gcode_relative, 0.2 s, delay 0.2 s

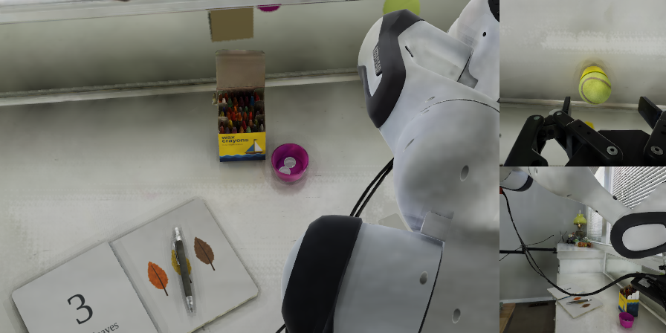R 665 -325 127, 31 0 -95, -1 100 0, 88. Camera 8 50 1149, 49 -7 -87, -14 -99 0

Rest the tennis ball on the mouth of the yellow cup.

G91 G1 X0.3 Y0.1 Z-0.2 A0.0 B0.0 C0.0 S87.2
